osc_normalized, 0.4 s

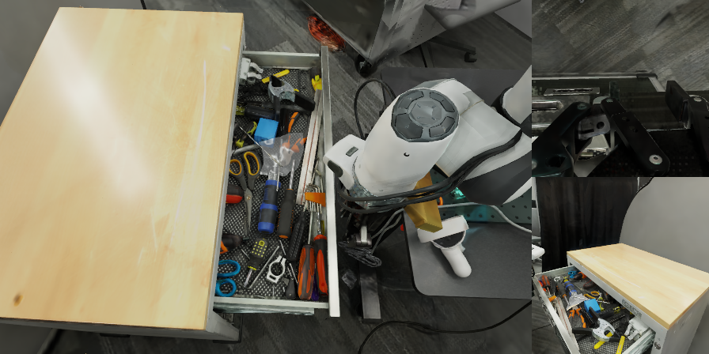R 334 220 -82, 5 3 -100, -3 100 3, 44. Camera 475 449 559, 4 -45 -89, -100 -8 0

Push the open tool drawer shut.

[-0.003, 0.002, -0.002, 0.000, 0.000, 0.000, -0.03]
